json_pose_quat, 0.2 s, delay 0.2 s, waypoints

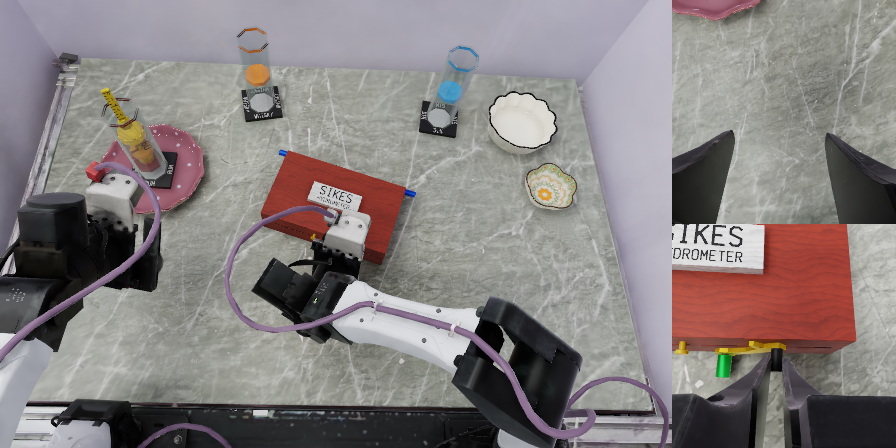R 298 -44 67, 84 -32 -44, -31 -95 10, 9. L 252 283 155, 63 -12 -76, -18 -98 0, 69. Camera 11 12 851, 40 -4 -92, 1 -100 5
{"right": {"position": [0.298, -0.044, 0.067], "rotation": [0.123, 0.842, -0.108, 0.514], "gripper": 0.009}, "left": {"position": [0.252, 0.283, 0.155], "rotation": [0.031, 0.935, -0.087, 0.342], "gripper": 0.069}}

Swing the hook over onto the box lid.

{"right": {"position": [0.302, -0.032, 0.078], "rotation": [0.091, 0.832, -0.134, 0.530], "gripper": 0.006}, "left": {"rotation": [0.033, 0.936, -0.085, 0.341], "gripper": 0.070}}
